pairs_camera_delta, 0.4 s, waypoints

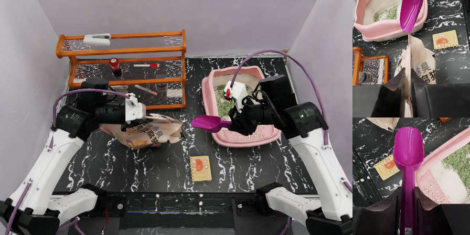R 176 19 753, -63 4 78, 47 -78 42, 20. L -84 3 746, 91 5 40, 3 98 -20, 6. Camera 934, -1 -51 -86

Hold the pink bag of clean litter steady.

R: position x=-7 y=+11 z=-11 rotation rx=-6.3 ry=+0.7 rz=-8.4 grip=-20 | L: position x=+1 y=+9 z=+9 rotation rx=-4.4 ry=-2.9 rz=-0.8 grip=-6
